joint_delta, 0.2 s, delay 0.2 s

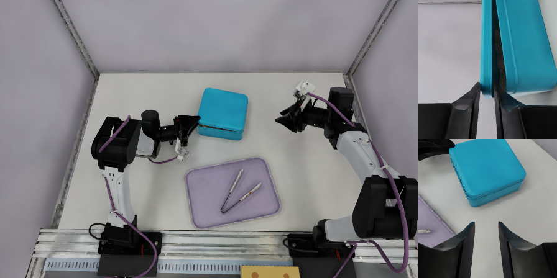R joints -2 83 55 -7 -52 -28, 372 -187 196, 52 78 -33, 83 -55 0, 29. L joints -7 125 49 58 68 105, 430 98 83, 23 -97 -10, -5 9 -99, 15. Camera -160 18 965, 50 3 -86, 2 -100 -3

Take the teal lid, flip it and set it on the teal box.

R500500500500500500501 L505527491568519476485
